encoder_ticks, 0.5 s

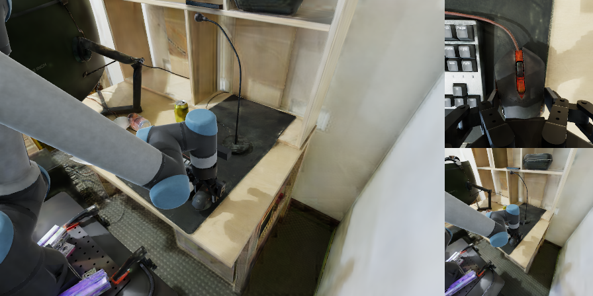R joints -218 -73 125 -142 -90 -41, 448 -176 53, 0 0 -100, 5 -100 0, 59. Camera 105 -479 649, 62 43 -66, 58 -81 1
-429,1216,3476,430,1022,1584,59

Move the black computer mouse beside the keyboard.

-458,1193,3518,410,1022,1561,34
